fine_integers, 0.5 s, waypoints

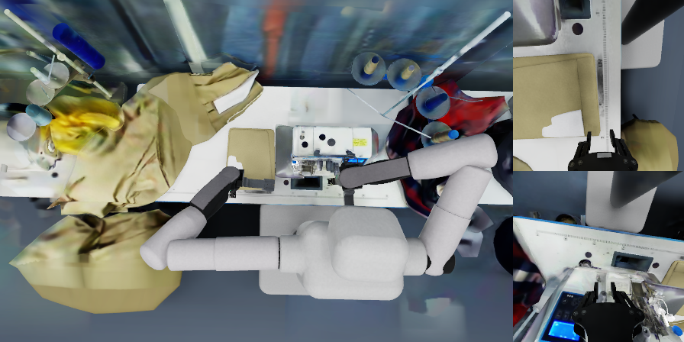R 245 -45 155, 11 -7 -99, -12 99 -8, 24. L 215 353 57, -2 6 -100, -100 2 2, 38. Camera 79 250 1416, 15 1 -99, 3 -100 0
24530,-4518,15540,-1904,30267,-1164,2431,21510,35270,5710,-21767,22217,848,3848

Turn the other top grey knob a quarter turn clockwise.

25365,-43,20754,280,30458,-4928,2290,21527,35271,5736,-21755,22224,835,3828
